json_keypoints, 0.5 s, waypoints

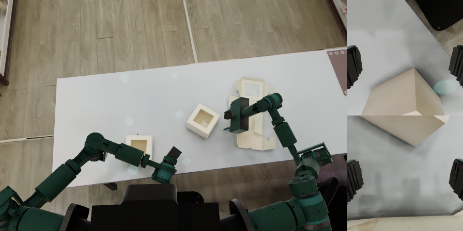R 474 -322 68, 16 30 -94, 98 -12 13, 80. L 249 -5 80, 14 11 -98, -79 61 -5, 80. Camera -43 -43 1385, 39 -1 -92, -2 -100 0
{"right": {"points": [455.3, -357.6, 181.1, 425.1, -315.9, 61.8, 523.6, -327.6, 74.6]}, "left": {"points": [232.2, -17.6, 197.9, 210.0, 25.8, 77.4, 288.8, -35.6, 82.2]}}

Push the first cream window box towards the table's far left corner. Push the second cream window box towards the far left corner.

{"right": {"points": [452.6, -339.8, 158.4, 427.7, -298.2, 37.9, 525.2, -309.9, 54.9]}, "left": {"points": [243.7, -2.4, 176.7, 223.8, 44.0, 56.9, 302.4, -17.6, 61.7]}}
